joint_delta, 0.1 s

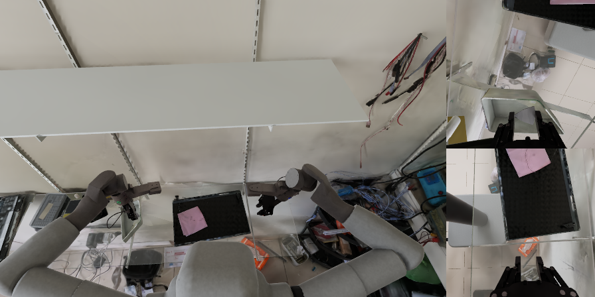R joints 123 70 -114 -115 44 39 68, 343 -181 134, 1 43 -90, 100 -3 0, 25. L joints -133 65 137 -105 -26 48 -74, 386 348 70, 0 0 -100, -94 -33 0, 34. Camera -56 -5 1047, 62 -4 -78, -6 -100 0

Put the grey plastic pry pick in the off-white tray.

R500500500500500500500501 L514494503560496490499490
